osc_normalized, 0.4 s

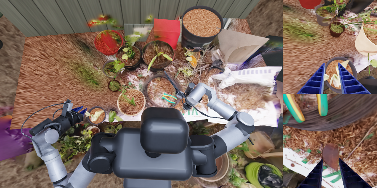R 314 -285 21, 1 1 -100, 80 -60 0, 36. L 231 411 211, 71 -34 -61, -34 -93 12, 30. Camera 14 42 1157, 32 1 -95, 3 -100 0

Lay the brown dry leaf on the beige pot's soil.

[0.004, 0.000, 0.008, 0.001, -0.004, 0.002, 0.35, 0.000, 0.000, 0.000, 0.000, 0.000, 0.000, 0.42]
